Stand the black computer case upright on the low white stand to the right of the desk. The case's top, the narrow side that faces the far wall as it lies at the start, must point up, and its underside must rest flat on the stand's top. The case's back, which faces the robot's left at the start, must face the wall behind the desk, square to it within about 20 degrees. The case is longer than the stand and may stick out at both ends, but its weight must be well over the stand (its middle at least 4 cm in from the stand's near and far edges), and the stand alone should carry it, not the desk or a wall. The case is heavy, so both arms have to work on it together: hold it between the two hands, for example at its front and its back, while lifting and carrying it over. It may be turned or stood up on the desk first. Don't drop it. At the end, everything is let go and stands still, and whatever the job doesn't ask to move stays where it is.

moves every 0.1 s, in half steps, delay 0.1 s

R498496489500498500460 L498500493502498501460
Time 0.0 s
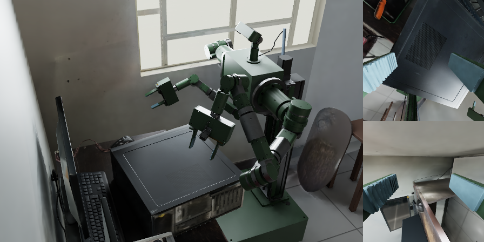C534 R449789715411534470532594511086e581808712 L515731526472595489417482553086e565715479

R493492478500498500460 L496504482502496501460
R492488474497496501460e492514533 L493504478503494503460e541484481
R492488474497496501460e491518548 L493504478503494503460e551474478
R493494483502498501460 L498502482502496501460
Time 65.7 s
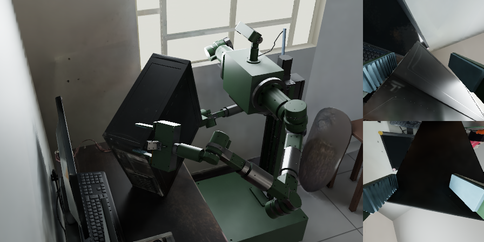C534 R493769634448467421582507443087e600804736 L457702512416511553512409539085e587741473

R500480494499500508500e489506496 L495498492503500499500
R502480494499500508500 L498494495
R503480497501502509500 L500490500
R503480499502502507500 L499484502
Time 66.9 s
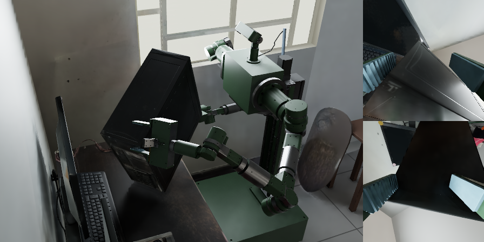C534 R493761636448465422580510441087e599805738 L455700513416514553510409539088e583738473

R505492508 L499490515
R505492510 L498492518
R507490511 L500490519504502501500
R508490507 L502490513
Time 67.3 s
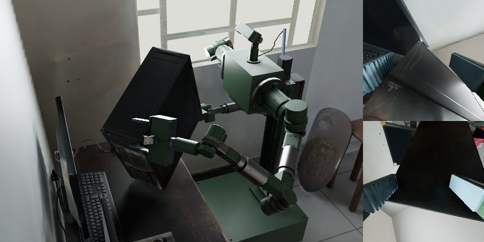C534 R493761639447465422580511441087e600805740 L454699516416514553510409539088e583738473

R506492506e510494497 L502492513
R506494506e511494498 L501492515
R506492506 L499492515502502501507
R506492506 L500492513
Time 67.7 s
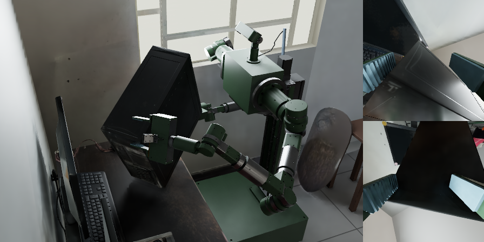C534 R493761641447465423580510441087e601804740 L454699518417513554511409539088e582738473

R507492505499500504500 L502492513
R507492505 L502492511
R508492503 L501492509
R506492502 L501492509
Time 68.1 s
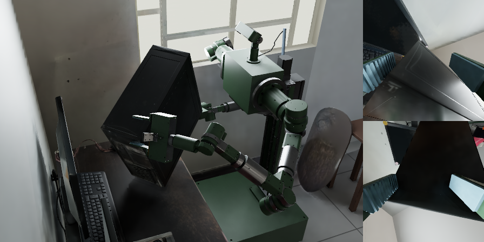C534 R493761642447465423580510441087e602804741 L454699519417513554511409540089e582738474

R506492502 L501492509
R508492503 L501492509
R508492503 L501492509
R506494502 L501492509
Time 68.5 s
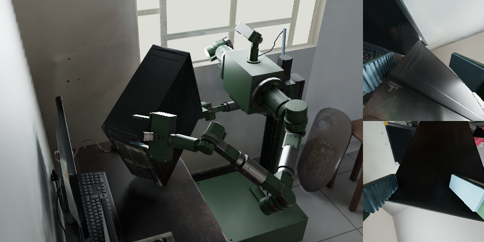C534 R493761643447465423580510441087e602803741 L454699520417514554511409540089e582738474

R506492502 L501492509
R505492504 L501492509
R506492502 L501492509
R506492500 L501492509
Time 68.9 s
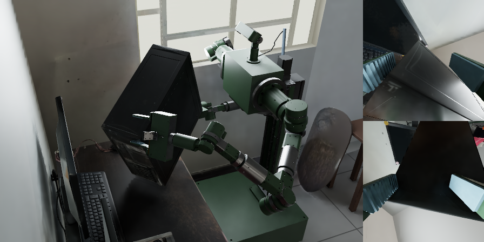C534 R493760644447465423580510440087e602803742 L454699521417514554511409540089e582737474

R506492502 L501492509
R508492503 L501492509
R508494503 L501492509
R506494502 L501492509
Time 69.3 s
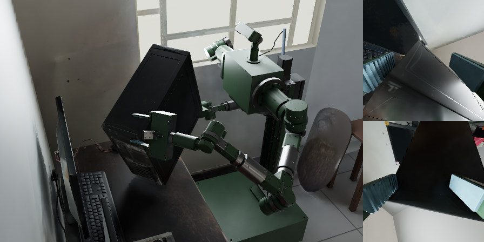C534 R494760645447465423580510440087e603803742 L454699522417514554511409540089e581737474

R506492500 L502492507
R507492498 L502492505
R505492498 L501492504
R505492498 L501492504
R505492498 L501492504
R507492498 L501492504
R507492498 L501492504
R505494498 L501492504
R505494498 L503492503
R505492498 L502492505
R507492498 L501492504
R507492498 L501492504
R505492498 L501492504
R506492502 L501492509
R507492505501502504500 L502492513
